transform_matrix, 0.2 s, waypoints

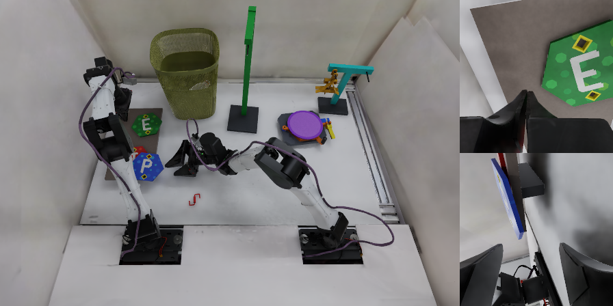R 257 255 54, 8 96 -29, -3 -28 -96, 67. L 462 457 103, 25 1 -97, -13 -99 -4, 0. Camera -190 44 943, 50 -1 -87, -1 -100 0
right matrix: 0.997 -0.030 0.077 0.257 -0.082 -0.284 0.955 0.255 -0.007 -0.958 -0.285 0.054; gripper: 0.067
left matrix: 0.959 -0.128 0.252 0.462 -0.134 -0.991 0.006 0.457 0.249 -0.040 -0.968 0.103; gripper: 0.000

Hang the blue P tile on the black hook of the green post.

right matrix: 0.997 -0.031 0.076 0.257 -0.082 -0.287 0.955 0.257 -0.008 -0.958 -0.288 0.054; gripper: 0.068
left matrix: 0.959 -0.128 0.252 0.461 -0.134 -0.991 0.006 0.457 0.249 -0.040 -0.968 0.103
